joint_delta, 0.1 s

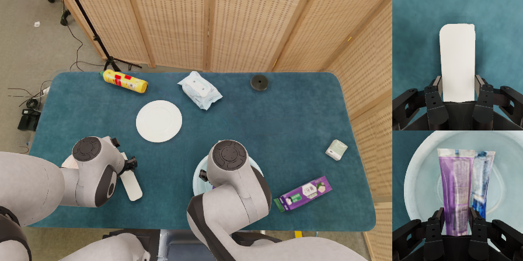R joints 21 -23 17 -171 12 145 -6, 249 -76 126, -4 -2 -100, -22 -98 3, 36. L joints 29 -2 -22 -175 9 173 -78, 289 286 39, 0 4 -100, 52 -85 -3, 48. Camera 148 -10 871, 37 3 -93, 4 -100 -1

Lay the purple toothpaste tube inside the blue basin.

R500500500500500500500464 L512550521520572521449490
